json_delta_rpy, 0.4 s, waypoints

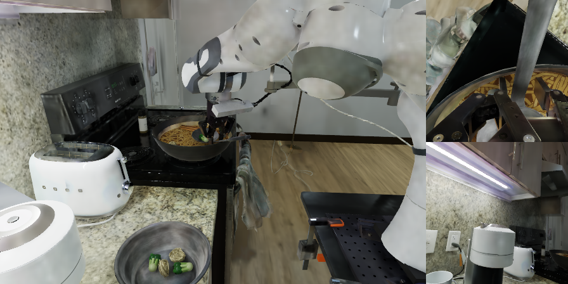R 493 -388 96, 4 -7 -100, 85 52 0, 38. Camera 462 489 491, 4 -91 -41, -100 -5 0

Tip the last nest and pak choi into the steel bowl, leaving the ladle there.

{"arm": {"position": {"x": 1.1, "y": -9.1, "z": -5.0}, "rotation": {"roll": -1.3, "pitch": -1.0, "yaw": 0.5}}}
